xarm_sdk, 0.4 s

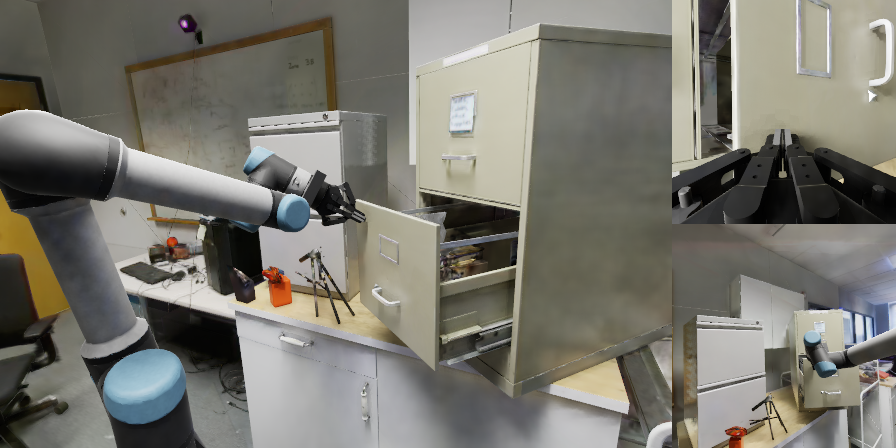R 520 -120 399, 54 -65 -54, -45 32 -83, 1. Camera -245 -558 594, 81 54 -23, 54 -84 -5
arm.set_servo_cartesian([520.4, -120.4, 398.6, -122.9, -6.8, -135.7])
arm.set_gripper_position(13)

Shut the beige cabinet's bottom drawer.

arm.set_servo_cartesian([544.0, -136.6, 399.1, -122.9, -6.8, -135.6])
arm.set_gripper_position(2)
